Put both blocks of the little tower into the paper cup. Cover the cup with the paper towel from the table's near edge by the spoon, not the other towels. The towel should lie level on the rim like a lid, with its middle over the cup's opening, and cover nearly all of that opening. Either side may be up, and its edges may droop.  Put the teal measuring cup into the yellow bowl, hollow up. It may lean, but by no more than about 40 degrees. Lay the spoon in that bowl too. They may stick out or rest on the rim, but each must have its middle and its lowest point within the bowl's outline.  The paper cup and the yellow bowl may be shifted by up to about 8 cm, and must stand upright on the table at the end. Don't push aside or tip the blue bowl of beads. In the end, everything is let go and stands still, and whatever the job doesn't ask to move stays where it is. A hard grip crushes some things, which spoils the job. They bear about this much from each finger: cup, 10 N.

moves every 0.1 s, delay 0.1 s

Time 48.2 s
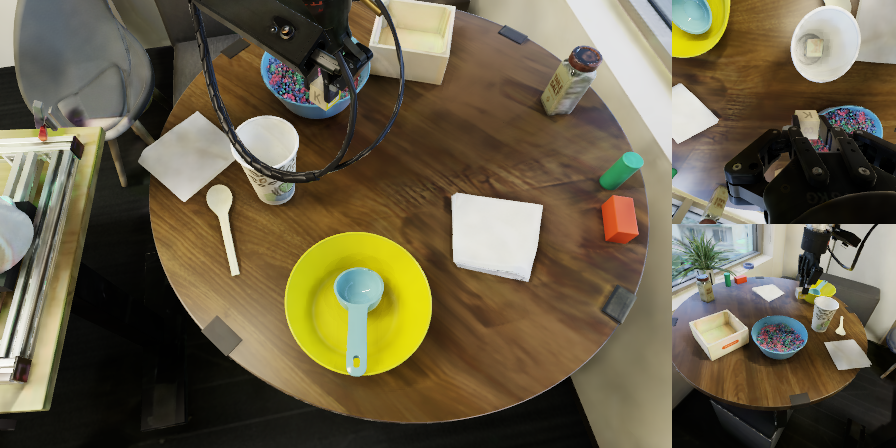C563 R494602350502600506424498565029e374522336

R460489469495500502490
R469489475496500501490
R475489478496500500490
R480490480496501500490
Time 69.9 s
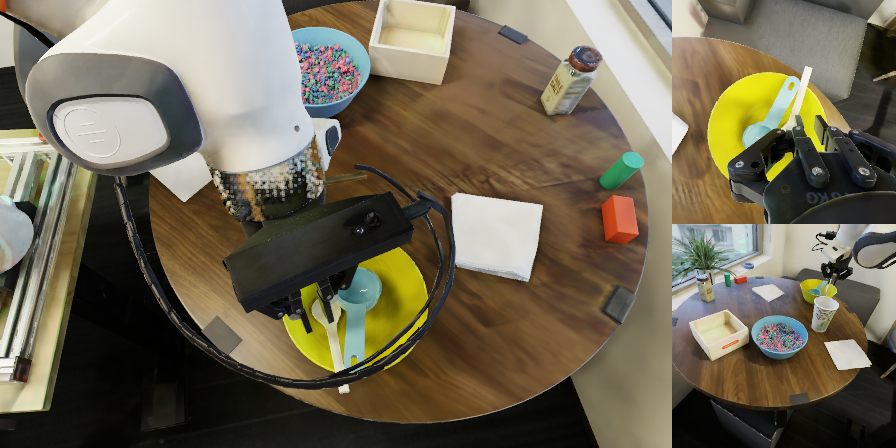C563 R494617282517591462410499457021e371521329

R458490539509492507500
R455490543510491508500
R462491536508492506500
R461490537508492506500
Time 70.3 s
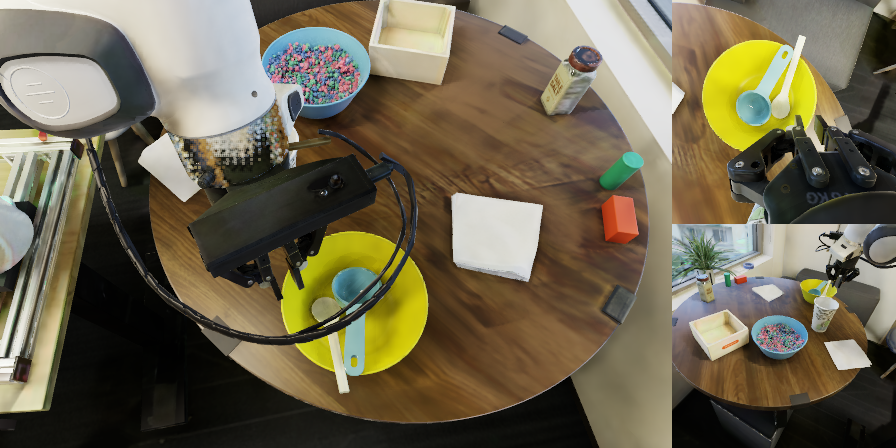C563 R486614291515593468412498452021e363518330

R459491539509491507500
R456491543510490508500
R463492537508492506500
R462491538508491506500
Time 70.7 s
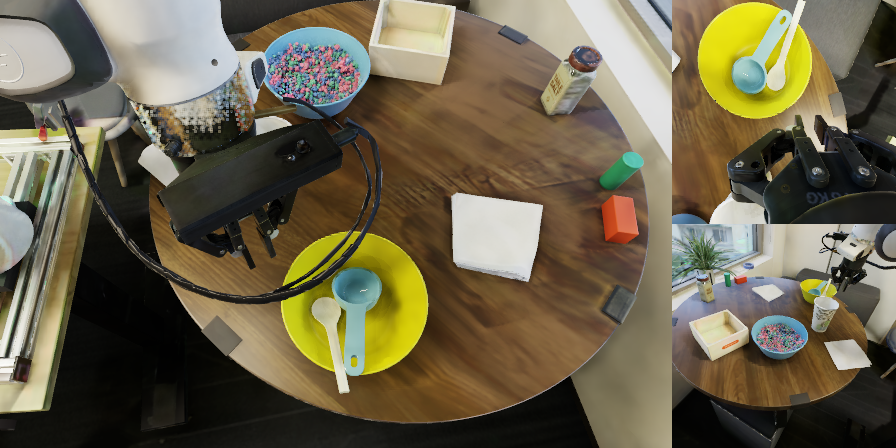C563 R478613300513596474416497446021e355517331

R460492540509491506500
R457493544510490507500
R464493537509491506500
R464495538510490506500
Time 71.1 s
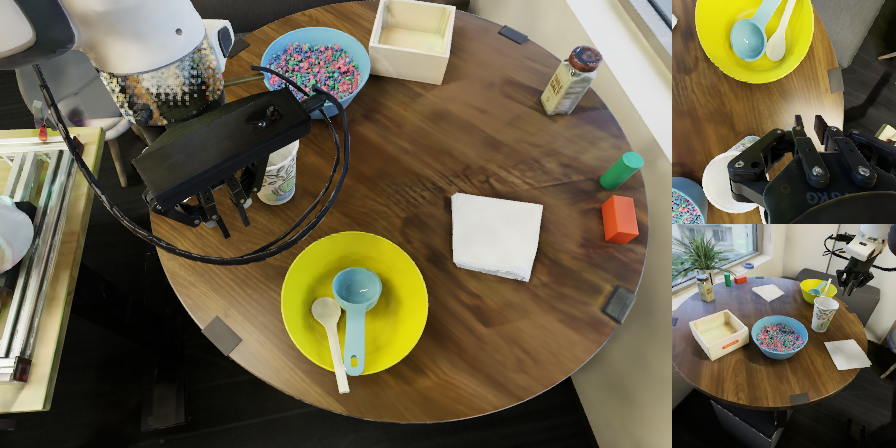C563 R470611309510597480419496441021e347516331

R463497541510489507500
R460499546511488508500
R467499539509490506500
R471501542509491505500
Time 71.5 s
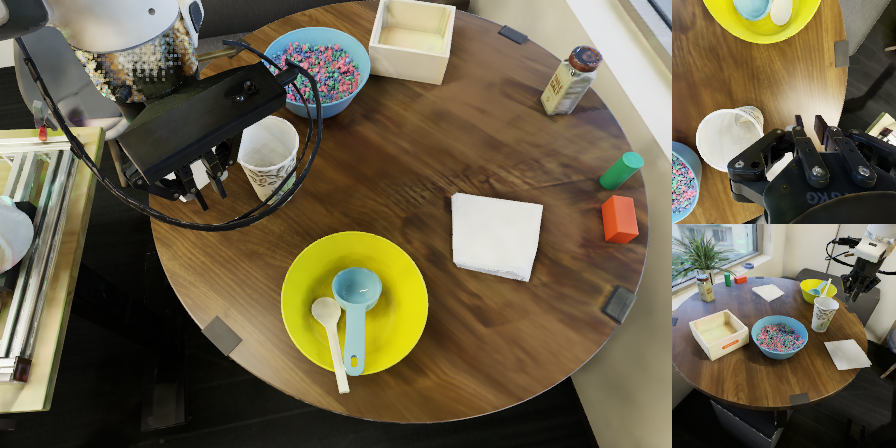C563 R462612318506599487424496435021e341516331

R474503545509492505500
R474506551509491506500
R478504543507492505500
R481504545506493504500
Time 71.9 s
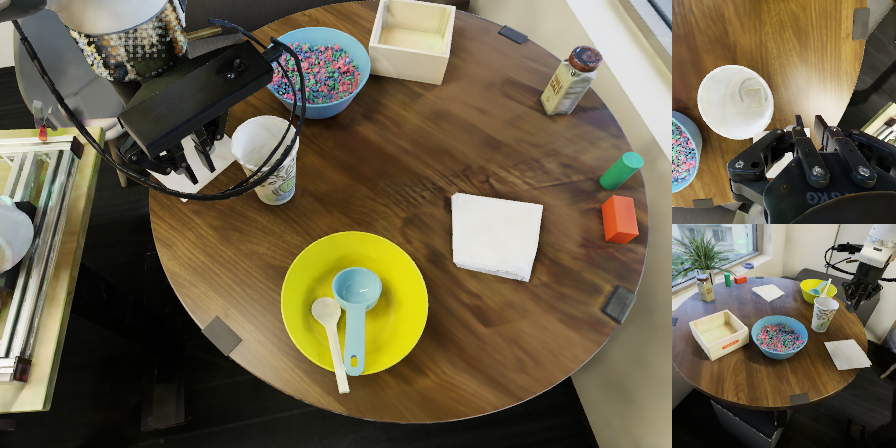C563 R457614329503600493428497430021e338516331

R483505547506495504500
R484506552506495503500
R486504543505497503500
R488505545505498502500
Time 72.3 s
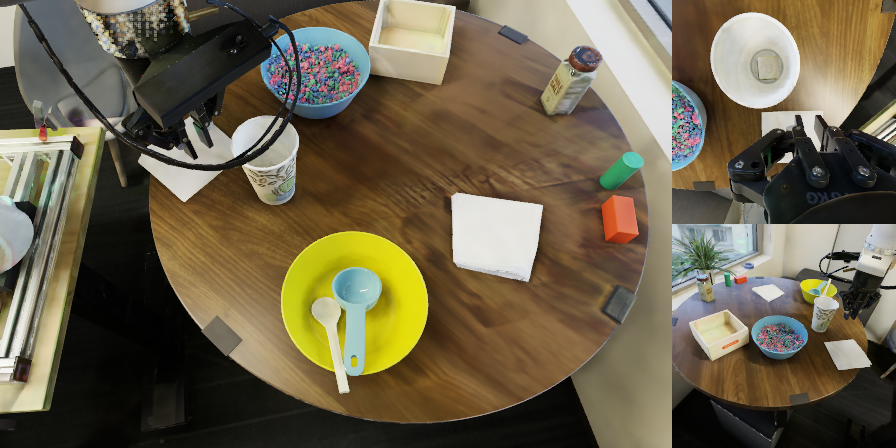C563 R454616340501600496432498427021e338516332

R491506544504499502500
R493507544504499502500
R495507542504499501500
R497506533504499501500
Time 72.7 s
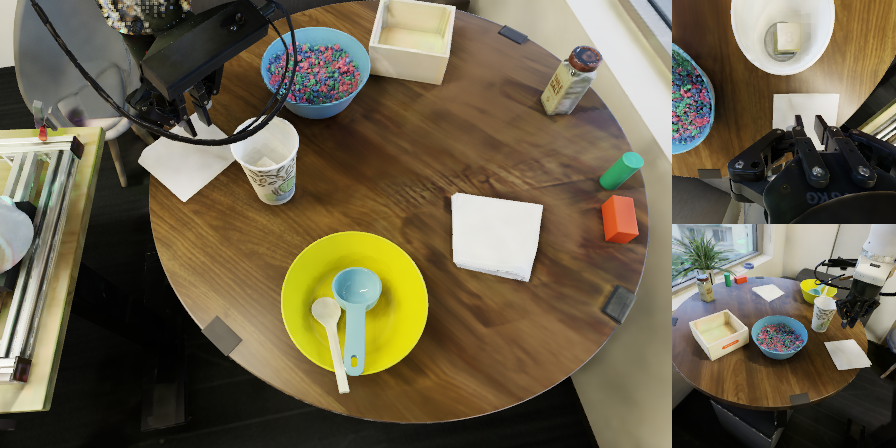C563 R452618351500600496433498426021e339516332

R498505528504499501500
R498504525504500501500
R498504524504500501500
R498503523503500501500
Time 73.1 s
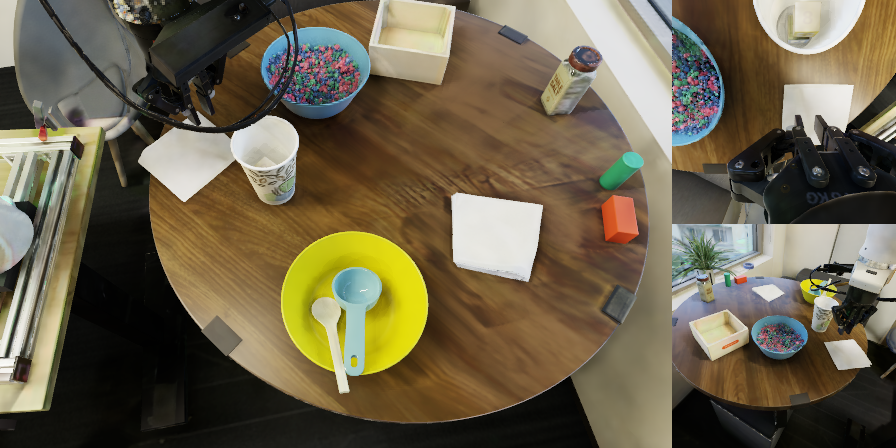C563 R452620356500600497434498425021e340516333

R498502522503500501500
R499502522503500501500
R499502521503500501500
R499501521504500501500
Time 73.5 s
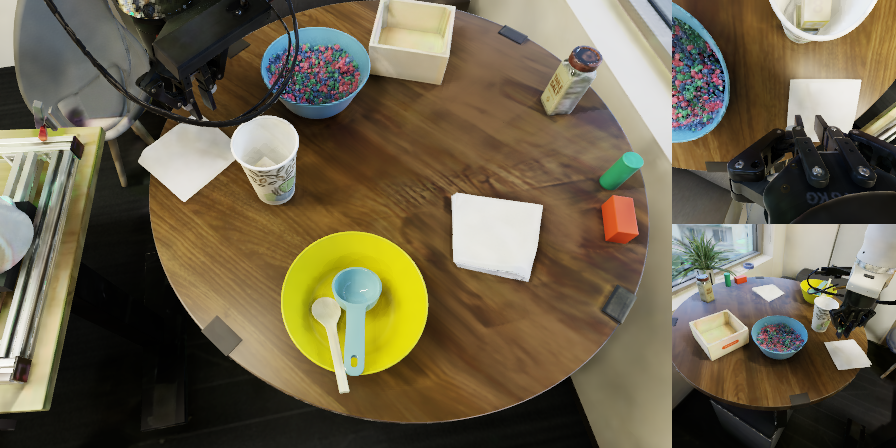C563 R452621360500600497433498425021e341516334

R499500518504500502500
R499499515504500502500
R500499513503500501500
R500498512503499501500
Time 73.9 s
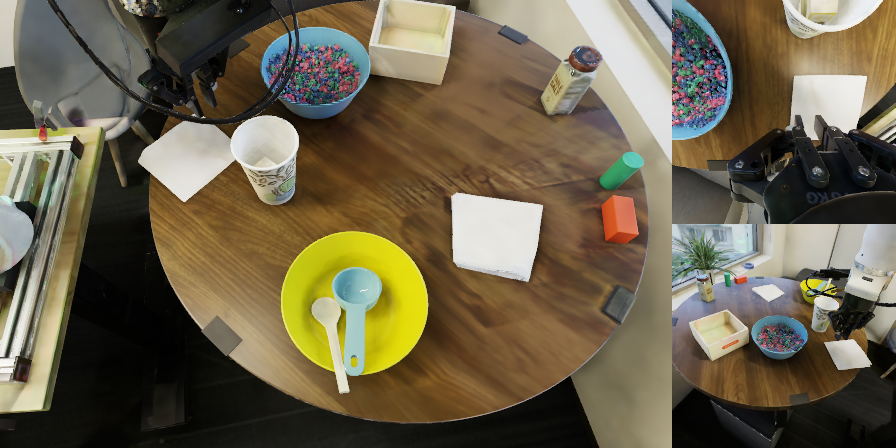C563 R452622362500600497433498426021e342516334

R500498512503499501500
R500498511
R501498507
R502498503
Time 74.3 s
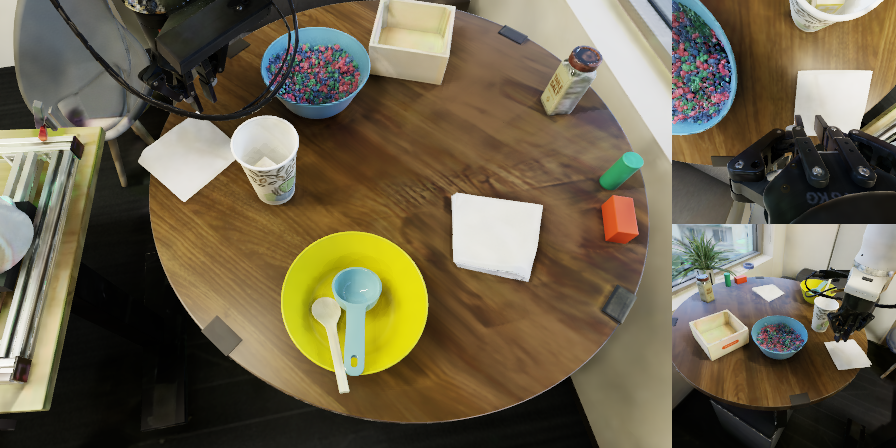C563 R452622364500600499433499426021e342516334

hold
hold
hold
R498500498
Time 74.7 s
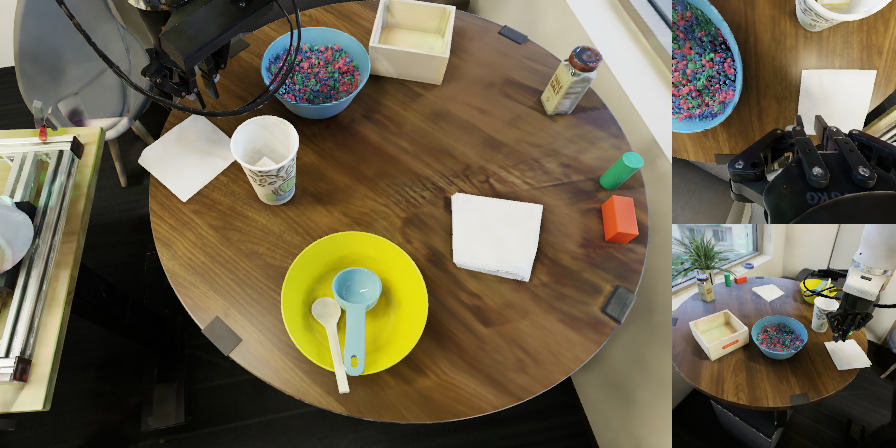C563 R452621365500600500434500425021e342516334

R498500498
R498499498
R498499498
R498499498
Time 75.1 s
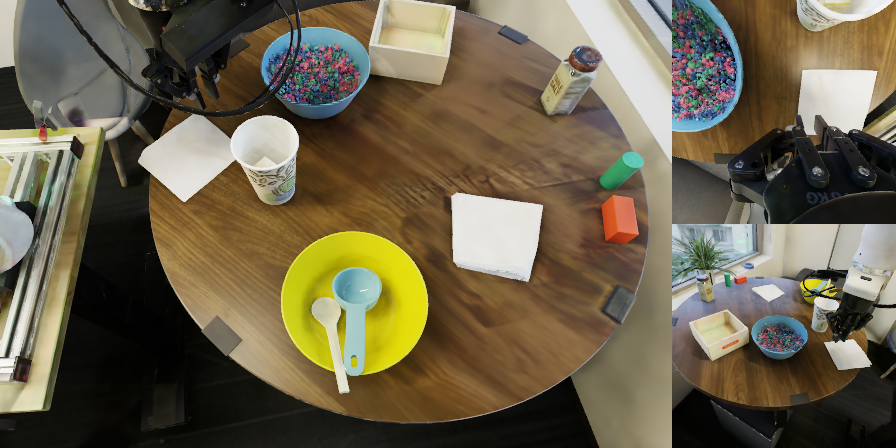C563 R452621365500600500434500425021e343516334

R499499498
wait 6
R500511500
R500523500
R500533500
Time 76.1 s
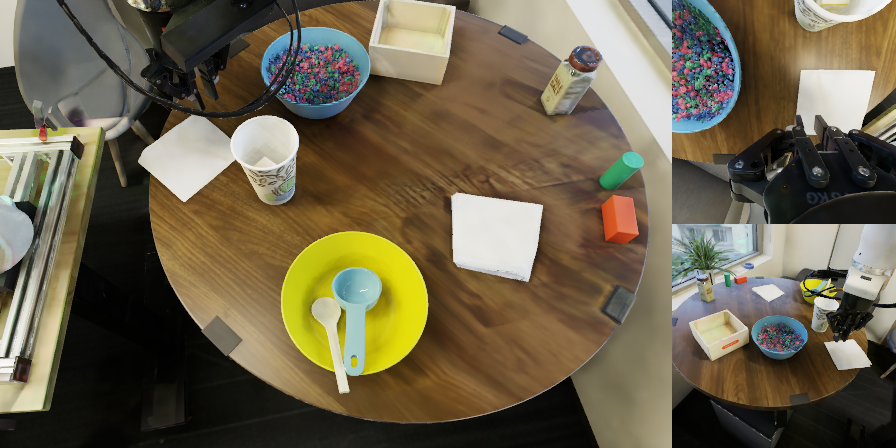C563 R452622365499600500434499425021e343516334

R501539500
R502538500
R502531501
R502525501
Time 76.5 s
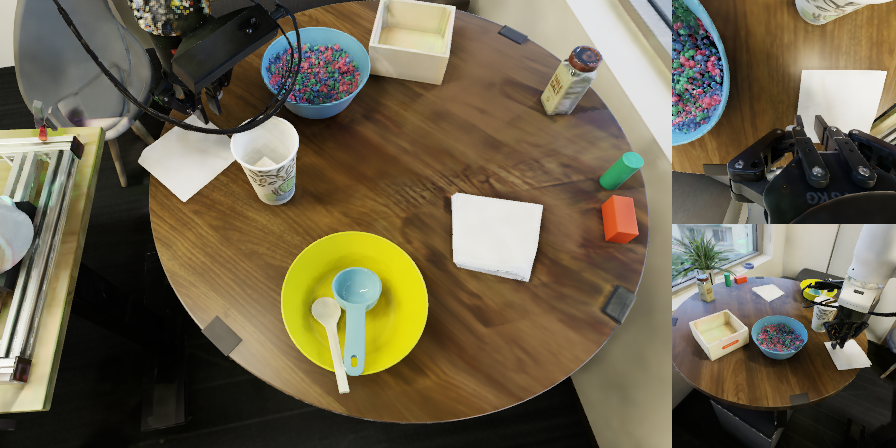C563 R452630364497600499434498425021e347516335

R502521501
R502519501
R501518501
R501516501
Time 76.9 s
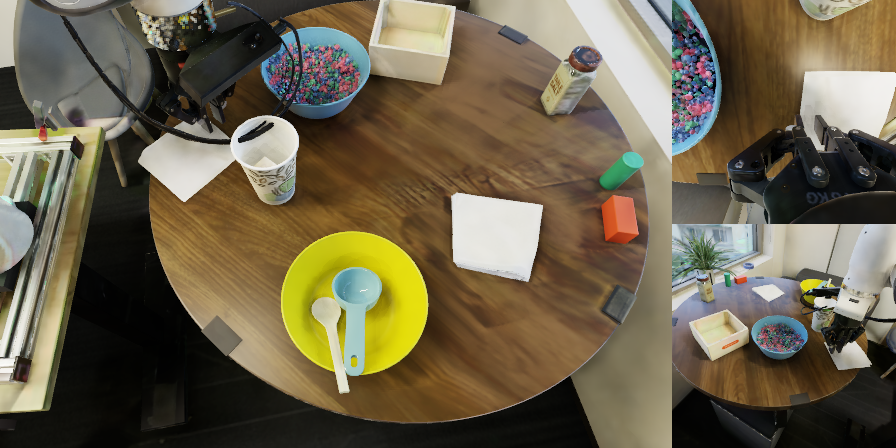C563 R452635364497600500434498425021e349516336

R501515501
R501515501
R501515501
R501513501
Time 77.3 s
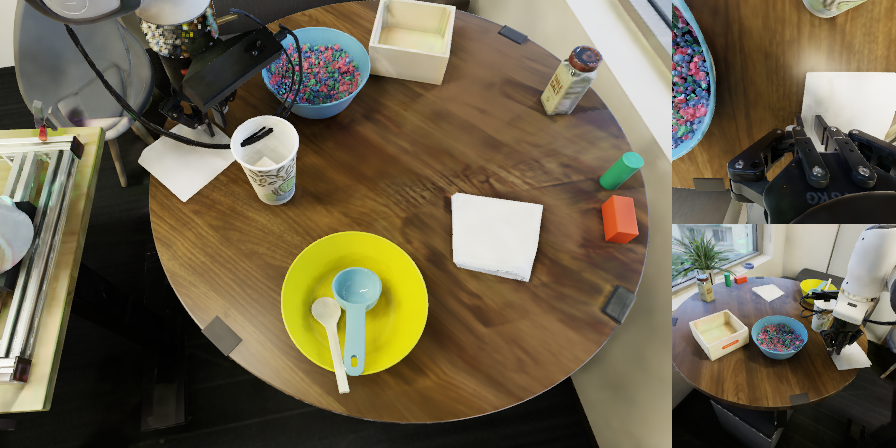C563 R452637364497600500434498425021e351516336

R501510500
R501508500500500498479
R501507500500500498479
R501507501500500498482
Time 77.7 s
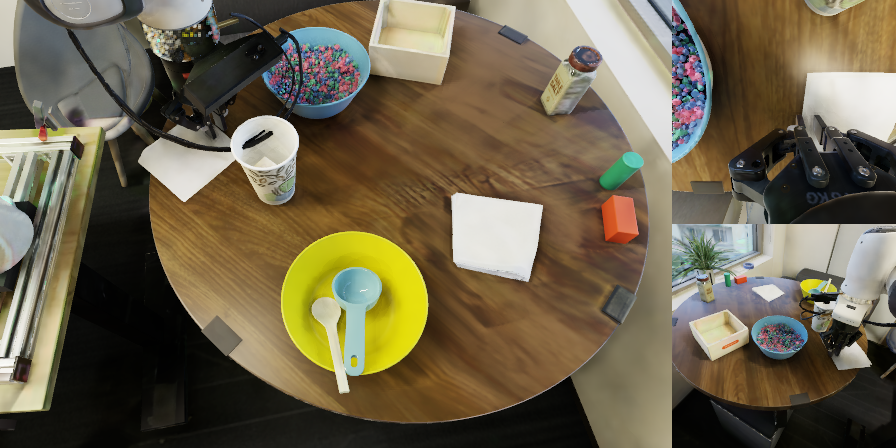C563 R452638364497600500434498425013e351516337

R501507501500500498492
R500506500500500498492
R500505500500500498492
R499505500
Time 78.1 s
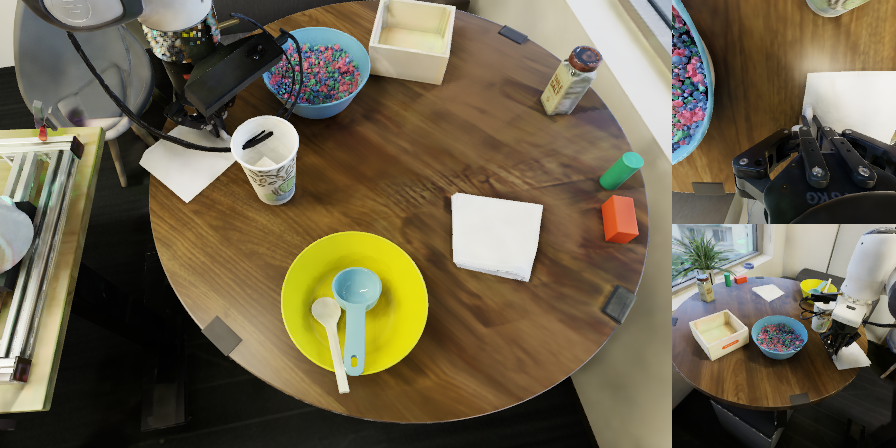C563 R453639365498600500434499425008e352516337

R498505500
R497505500
R497505500
R497505500
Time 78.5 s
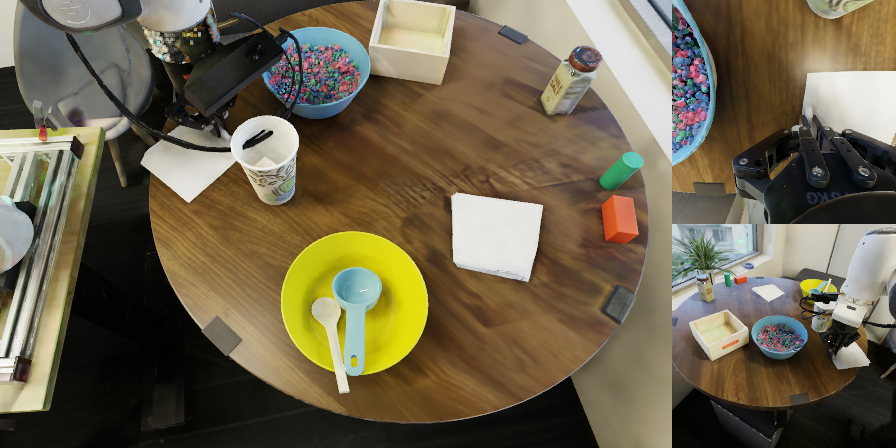C563 R453639365500600500434500425008e351516336

R497505500
R497505499
R497505499
R497505499
R495492498
R494479496
R492464493
R490450491
R488438485
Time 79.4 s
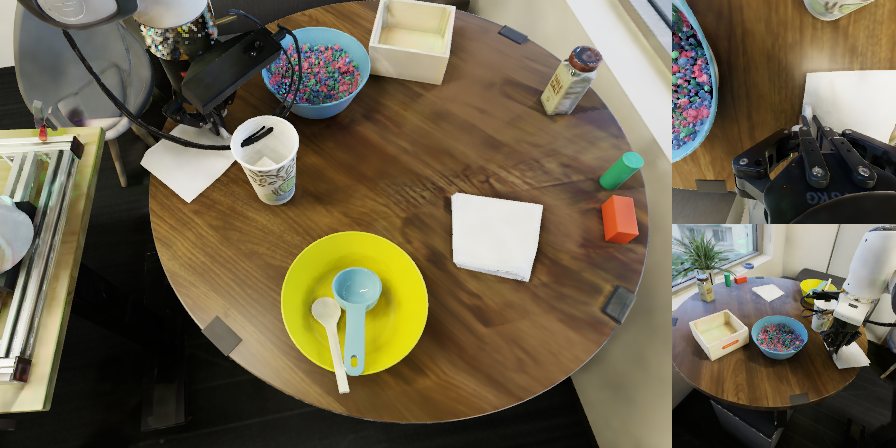C563 R452636364500600500434500425008e349516336

R487430482
R487427471
R486427463
R496432452
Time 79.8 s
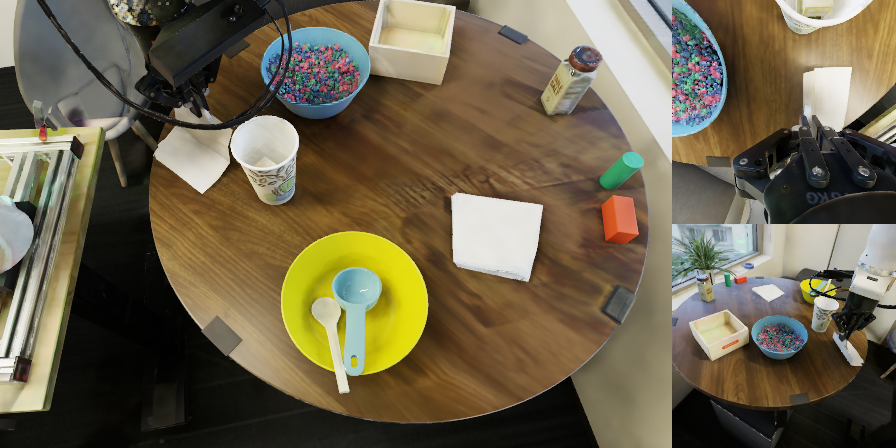C563 R450620360500600501433501425008e339516333

R506438444
R515449445
R521459450498499502492
R524466456497499503492
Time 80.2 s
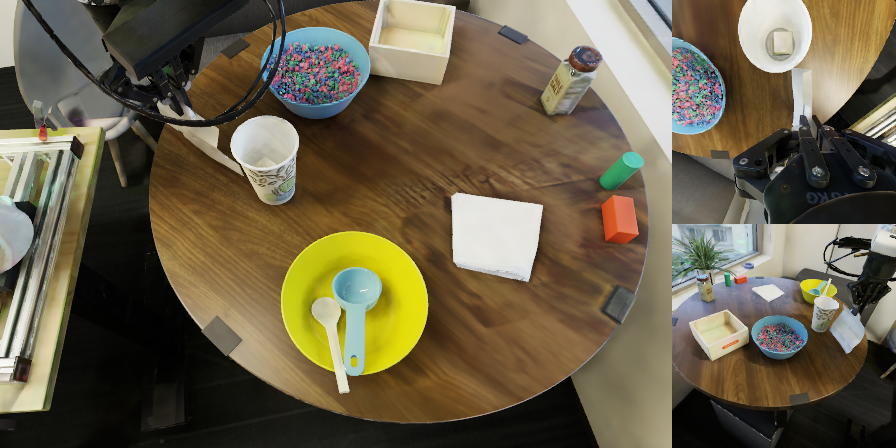C563 R452604346502600502433503426008e332516330

R518476469497499504492
R521478470497499504492
R524478469497499504492
R528475464497499504492
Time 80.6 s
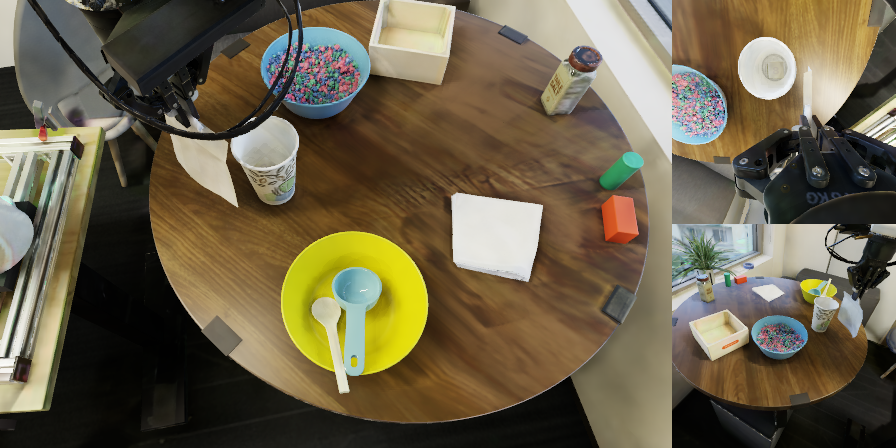C563 R457599336502600503433504425008e336516330

R535475473497500504492
R541477485497500504492
R541485506497500504492
R538494522497499504492
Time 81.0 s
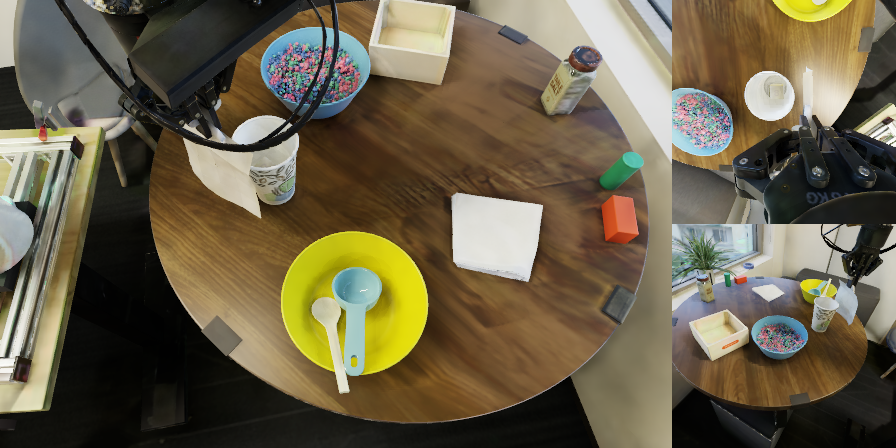C563 R467594330502600502433503426008e344516330

R534503532498499504492
R531509538499500504492
R529514537499502503492
R526515532500502502492
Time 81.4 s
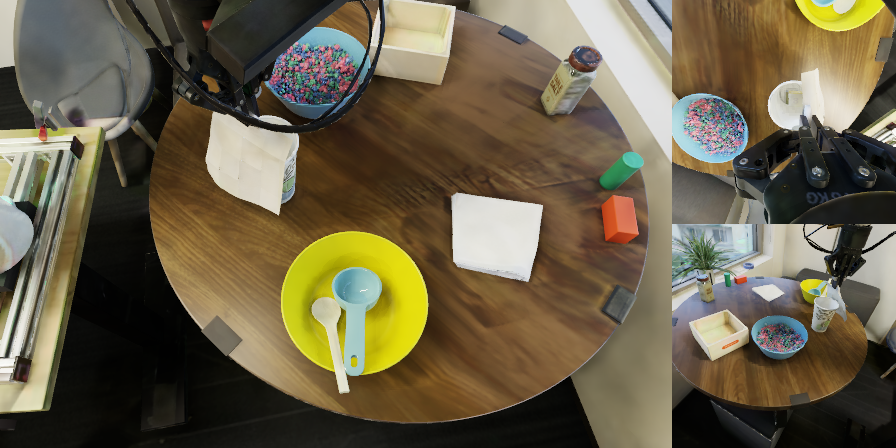C563 R476597337500600500435500424008e355517333

R522512525
R518509520
R515506517500503500492
R513504515500503500492
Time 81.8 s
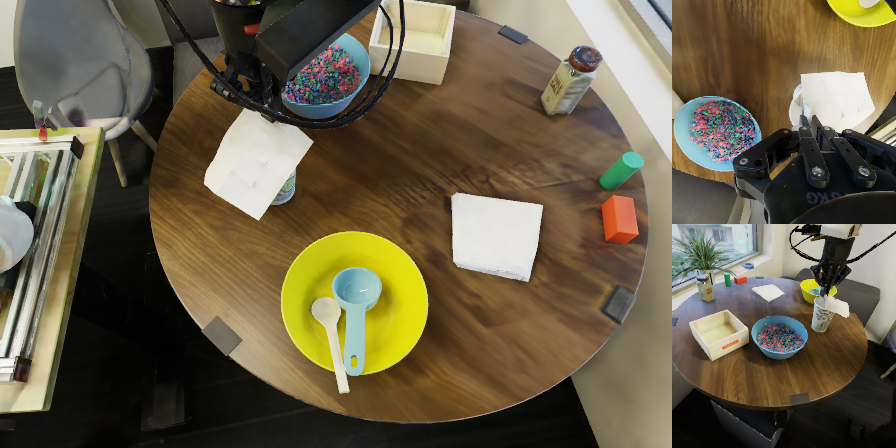C563 R481604343499600499436499423008e362518335

R511502515500503500492
R510501513
R509500513
R509500512
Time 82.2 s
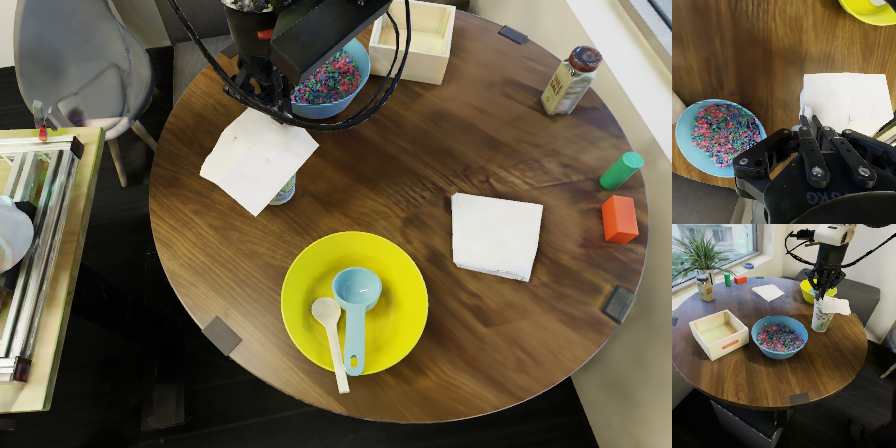C563 R483607345500600499435499424008e365519336

R508500512
R508500512
R507498511
R506495510
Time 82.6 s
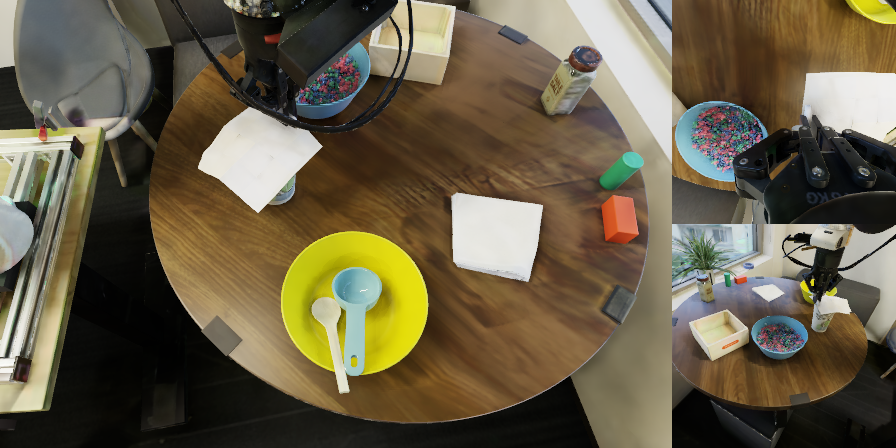C563 R484610347500600499435499424008e366519336

R505493509
R505493508
R504493508
R504493507
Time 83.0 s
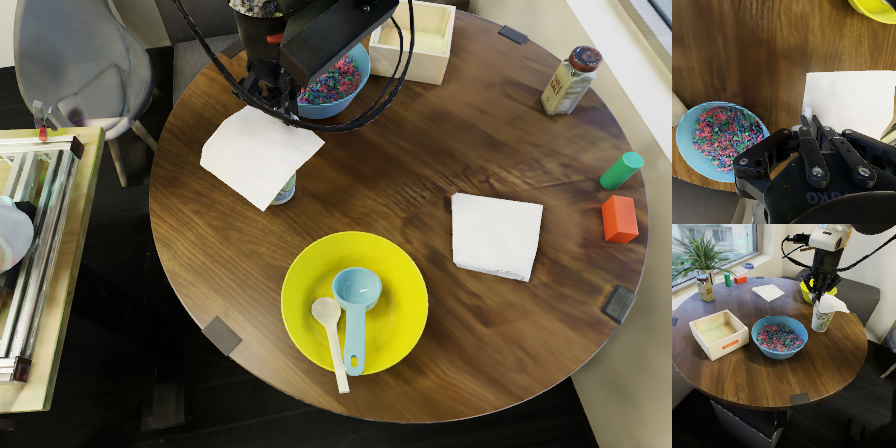C563 R485610347500600499435499424008e367519337

R503494506
R501496504
R499498502
R498499500
